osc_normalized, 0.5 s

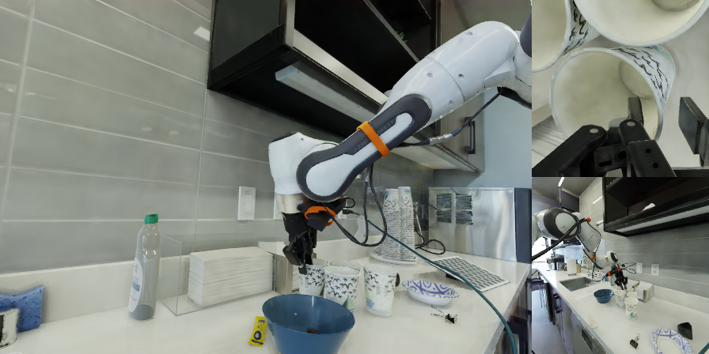R 662 10 110, 8 -41 -91, -16 89 -42, 28. Camera 221 560 277, 75 -66 9, -67 -74 6

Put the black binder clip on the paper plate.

[-0.244, -0.154, 0.302, 0.225, 0.014, -0.088, -0.19]
